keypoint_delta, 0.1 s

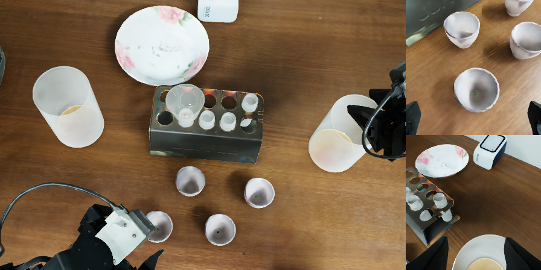R 283 627 316, -54 49 68, 80 5 60, 45. L -75 759 132, 54 65 52, 69 1 -72, 89. Camera 856, 4 92 38, 100 -4 0

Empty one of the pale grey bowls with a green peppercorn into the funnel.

R500500500496500497503500503 L502508502503500496498500503
